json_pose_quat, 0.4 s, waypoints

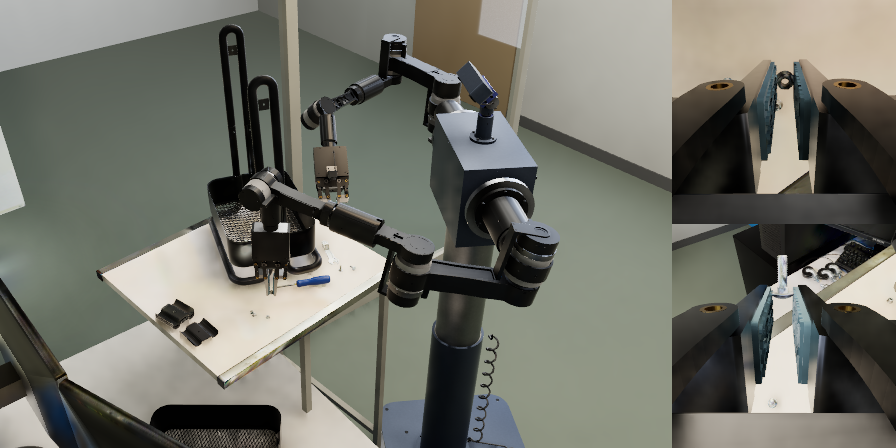R 376 -22 187, 1 84 -55, 100 -2 -1, 11. L 557 122 71, 4 -8 -100, -100 8 -5, 9. Camera 539 1559 1251, -9 -82 -56, -99 10 0
{"right": {"position": [0.376, -0.022, 0.187], "rotation": [0.335, -0.629, -0.614, -0.338], "gripper": 0.011}, "left": {"position": [0.557, 0.122, 0.071], "rotation": [0.010, 0.676, -0.735, 0.042], "gripper": 0.009}}

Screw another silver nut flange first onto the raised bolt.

{"right": {"rotation": [0.335, -0.630, -0.614, -0.338], "gripper": 0.000}, "left": {"position": [0.471, 0.069, 0.159], "rotation": [0.106, 0.697, -0.691, 0.161], "gripper": 0.000}}
